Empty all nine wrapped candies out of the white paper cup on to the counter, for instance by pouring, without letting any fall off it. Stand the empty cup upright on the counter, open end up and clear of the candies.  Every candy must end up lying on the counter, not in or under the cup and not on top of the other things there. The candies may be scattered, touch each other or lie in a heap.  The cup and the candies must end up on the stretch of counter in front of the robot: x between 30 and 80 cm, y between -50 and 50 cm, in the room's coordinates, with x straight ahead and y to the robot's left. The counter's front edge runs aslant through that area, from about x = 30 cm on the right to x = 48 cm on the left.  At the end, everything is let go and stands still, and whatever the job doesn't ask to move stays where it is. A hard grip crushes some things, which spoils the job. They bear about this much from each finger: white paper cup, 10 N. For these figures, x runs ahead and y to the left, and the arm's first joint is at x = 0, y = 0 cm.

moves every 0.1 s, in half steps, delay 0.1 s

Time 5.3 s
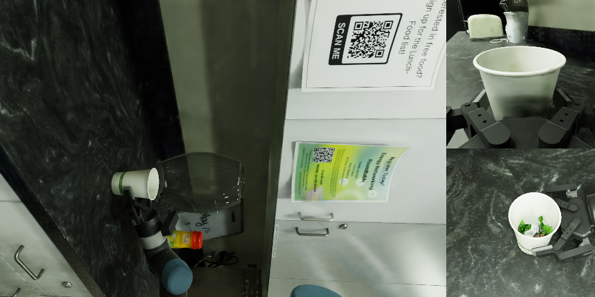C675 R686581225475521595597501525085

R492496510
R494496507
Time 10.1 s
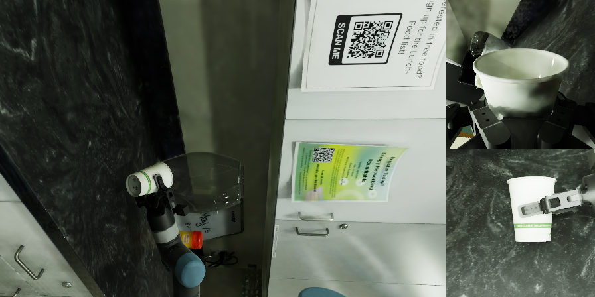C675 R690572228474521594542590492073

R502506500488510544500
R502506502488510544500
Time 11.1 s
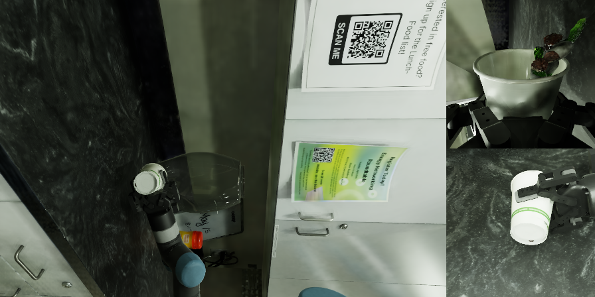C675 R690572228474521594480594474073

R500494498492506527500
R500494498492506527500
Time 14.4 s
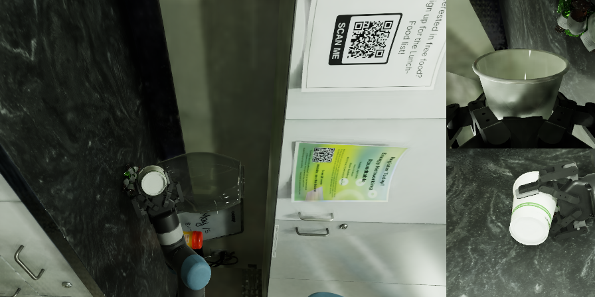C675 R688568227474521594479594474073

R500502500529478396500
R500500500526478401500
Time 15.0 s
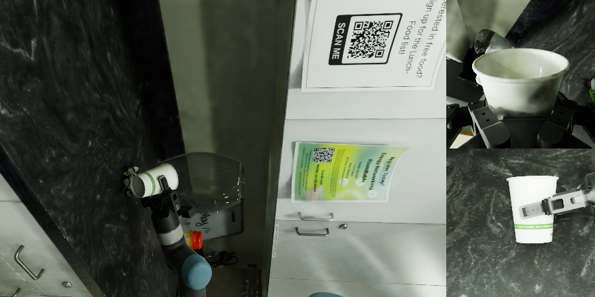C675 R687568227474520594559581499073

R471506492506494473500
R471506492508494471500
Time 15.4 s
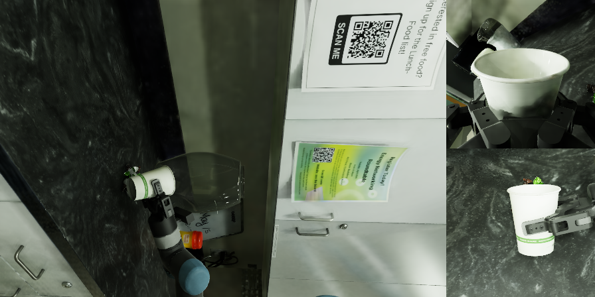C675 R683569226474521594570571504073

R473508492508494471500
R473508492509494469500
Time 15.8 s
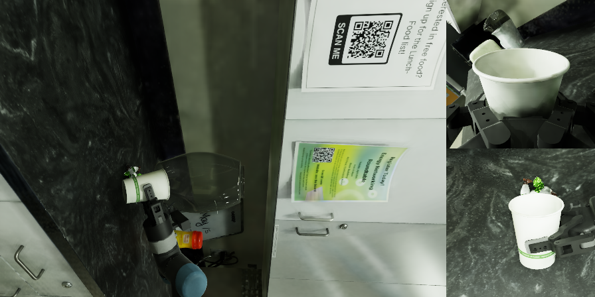C675 R677571225474521594583554511073

R479510493506494471500
R479508493508492471500
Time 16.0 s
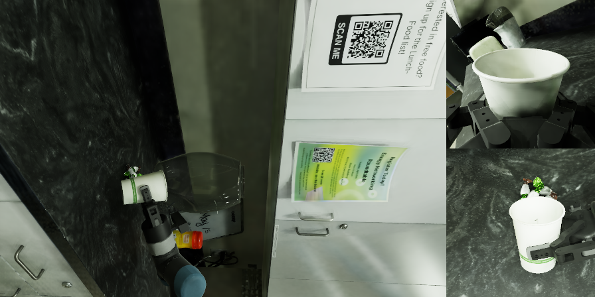C675 R676571224474521594586550513073

R481508494508494473500
R483508494508494473500
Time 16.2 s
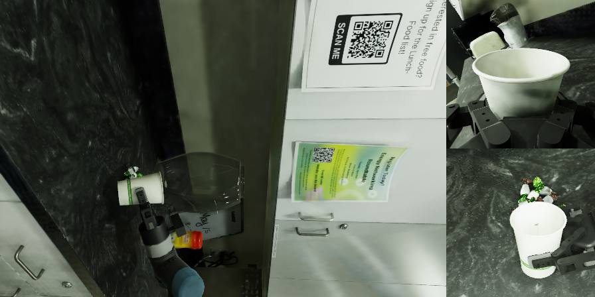C675 R674572224474520594590540517073

R483512494506494473500
R491506496504496482500
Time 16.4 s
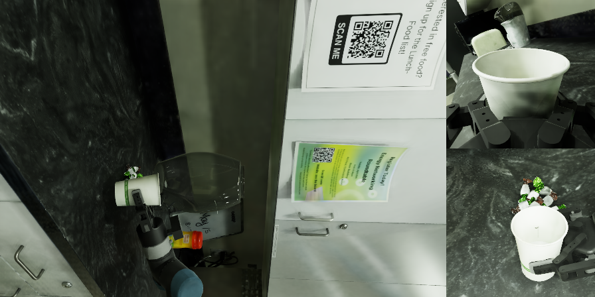C675 R672573223474520594593533518073

R493508496504496482500
R490508498504496480500
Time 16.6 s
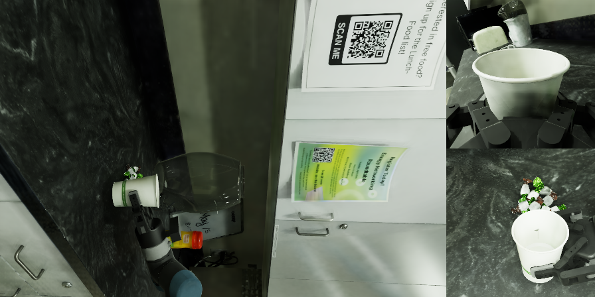C675 R671574223474521594594527520073

R488510497505494477500
R488510497504496480500
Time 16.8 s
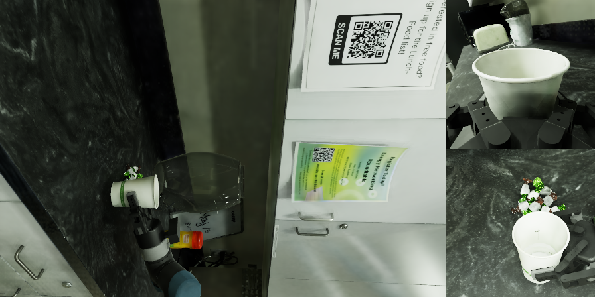C675 R670574223474521594596519522073

R493510496506496481500
R493512496506496481500
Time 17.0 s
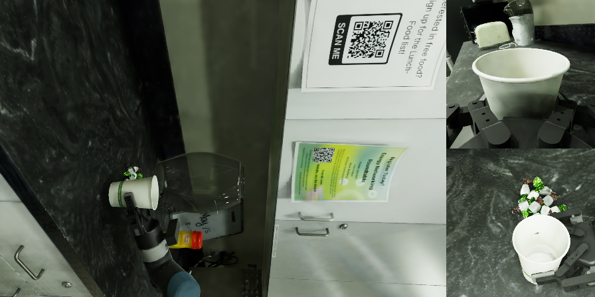C675 R670575222474521594596515523073

R494512499506496483500
R494512499503496484500
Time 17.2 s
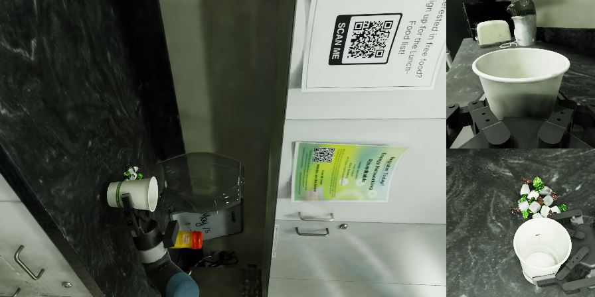C675 R669576222474521594597507525073

R494512499503496486500
R496510499502498490500
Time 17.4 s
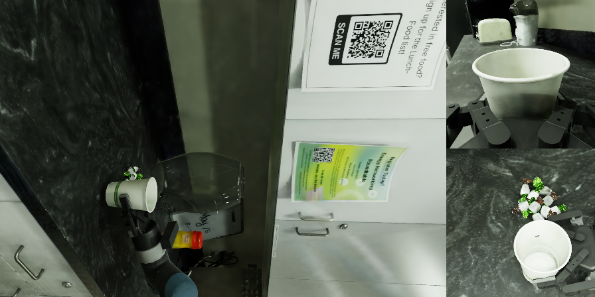C675 R669576222474521594597503526073

R498510500
R498510500
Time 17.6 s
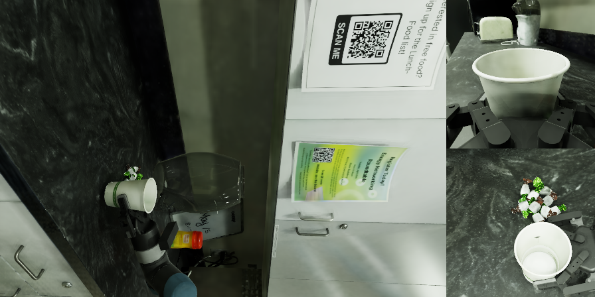C675 R669577222474521594596500526073

R498510500
R498510500
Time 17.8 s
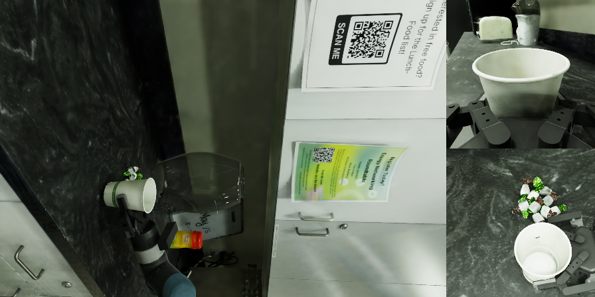C675 R669577222475521594597500526073

R500510500
R500510500
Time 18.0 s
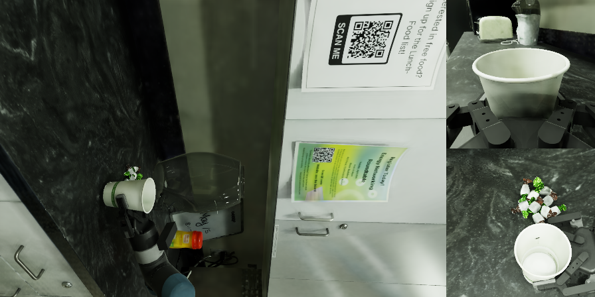C675 R669578222475521594597500526073

R500510500
R498510500
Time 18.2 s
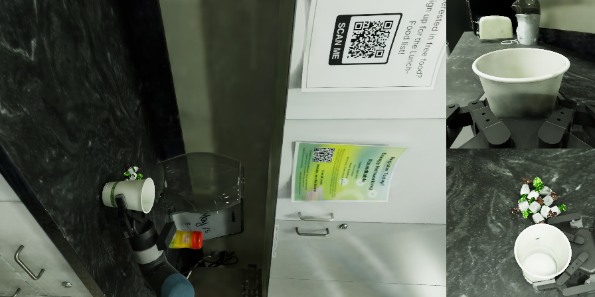C675 R669578222475521594597500526073

R498510500
R500510500
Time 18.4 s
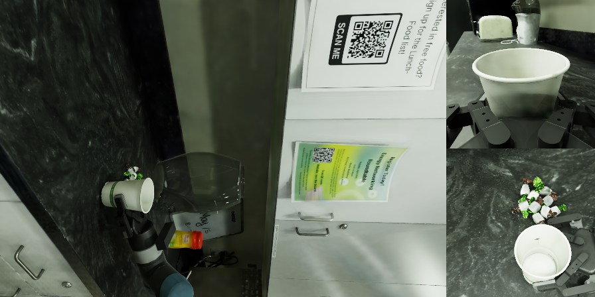C675 R669579222475521594597500526073

R500510500
R500510500
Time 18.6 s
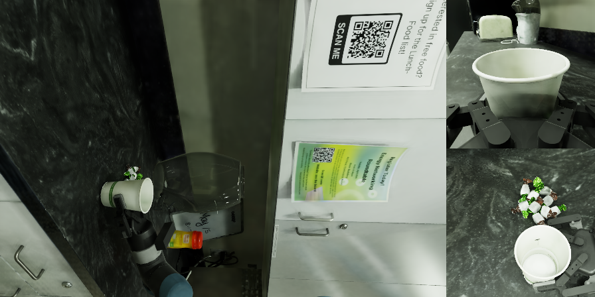C675 R669579222475521594597500526073

R500508500
R500506500
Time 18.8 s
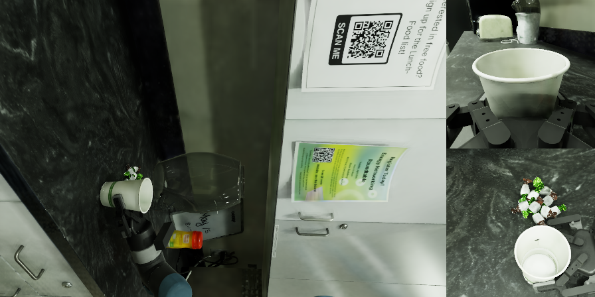C675 R669580222475521594597500526073

R500504500
R500504500
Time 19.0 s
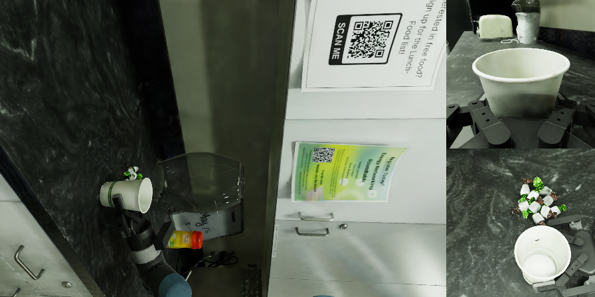C675 R669580222474521594597500526073

hold
hold
hold
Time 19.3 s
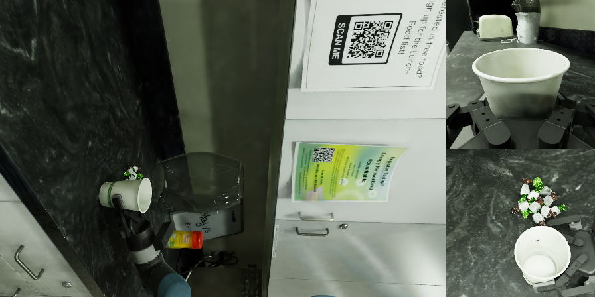C675 R669580222474521594597500526073

hold
R500500500500500502512
R500500500500500500512
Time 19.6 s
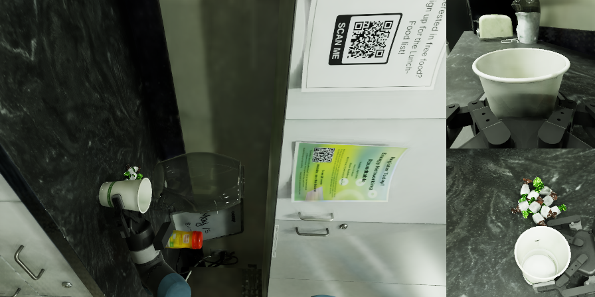C675 R669580222474521594597500526073

R500500500500500500512
hold
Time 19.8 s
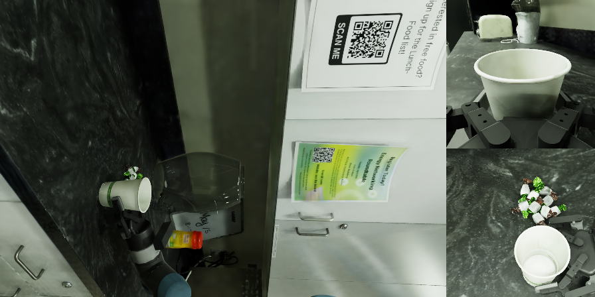C675 R669580222474521594597500526084

hold
hold
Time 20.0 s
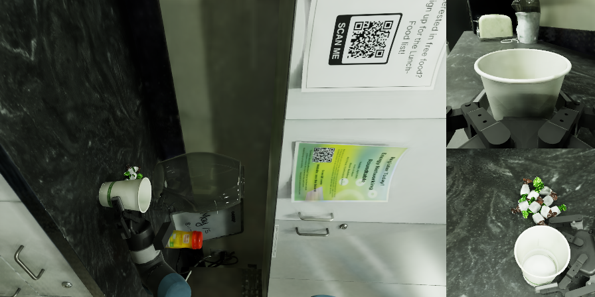C675 R669580222474521594597500526085

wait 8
R502500492
R507498469
R514494438498500500500
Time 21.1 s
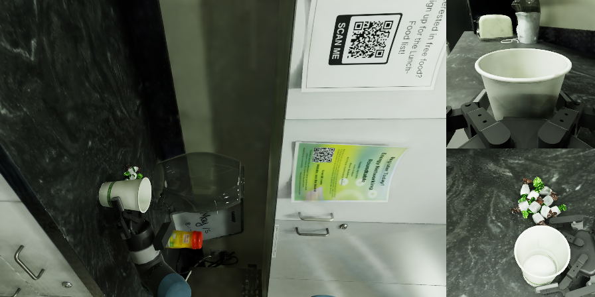C675 R669580220474521594597501526085

R517484414
R514474409
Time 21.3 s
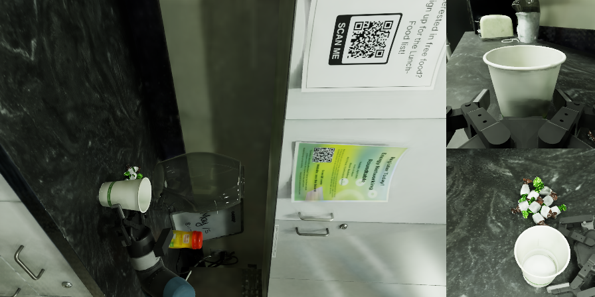C675 R670580213474521594597501526085

R508470420
R504476446
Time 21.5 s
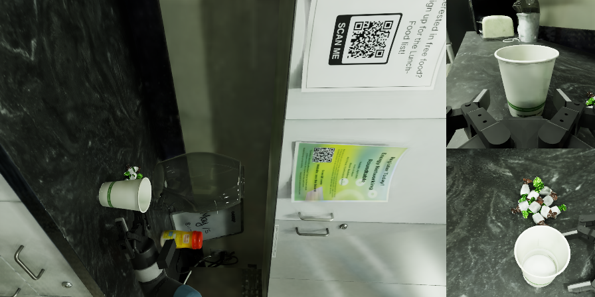C675 R670578207474521594597501526085

R504486474
R504492493
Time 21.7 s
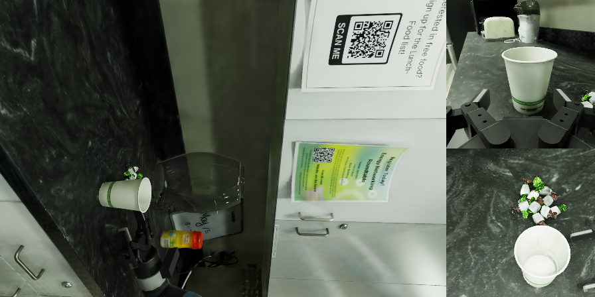C675 R670576202474521594597501526085

R504494499
R504496499
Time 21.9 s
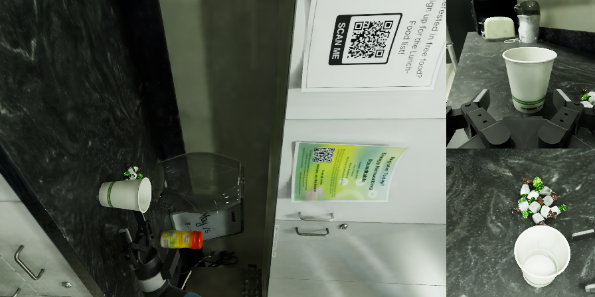C675 R671576202474521594597501526085

R504496499
R502496498
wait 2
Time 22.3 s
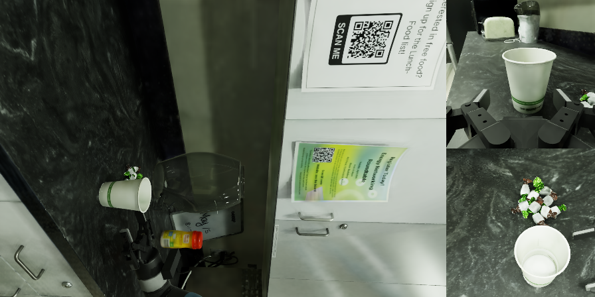C675 R671576202474521594597501526085

hold
hold
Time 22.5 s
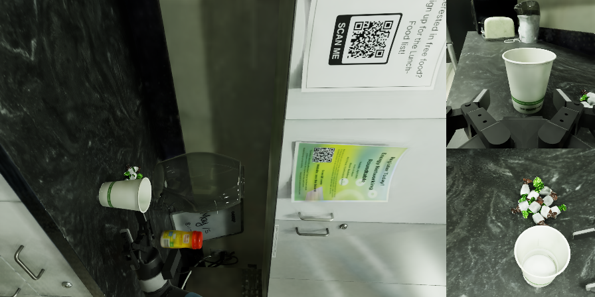C675 R671576202474521594597500526085

hold
hold
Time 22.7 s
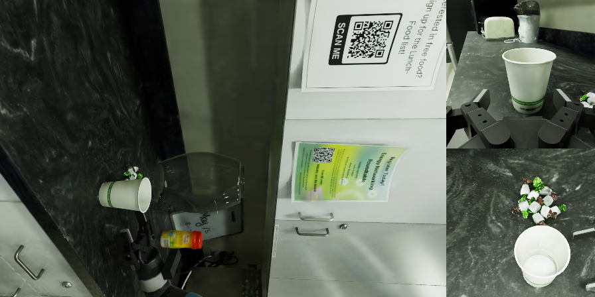C675 R671576202474522594597500526085

hold
hold
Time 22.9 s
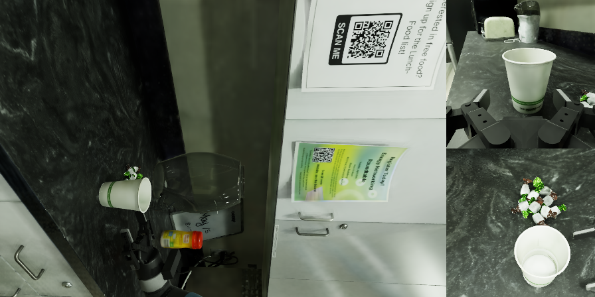C675 R671576202474522594597500526085

hold
hold
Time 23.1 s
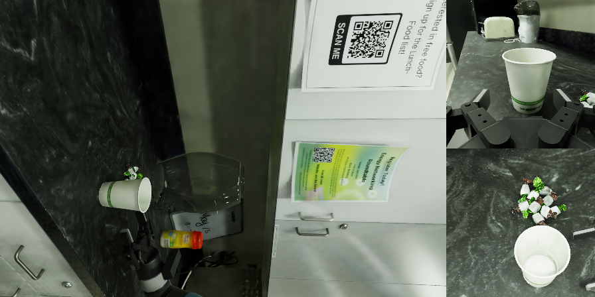C675 R671576202474522594597500526085

hold
hold
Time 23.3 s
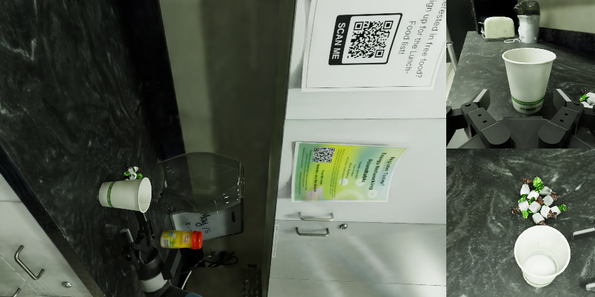C675 R671576202474522594597500526085

hold
hold
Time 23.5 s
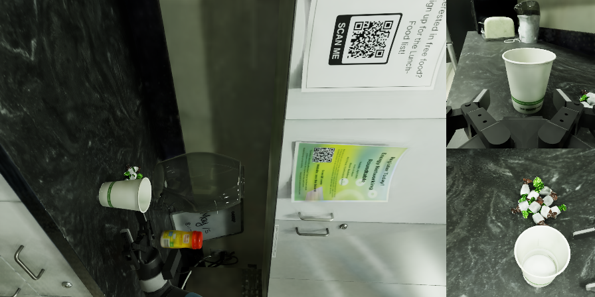C675 R671576202474522594597500526085

done
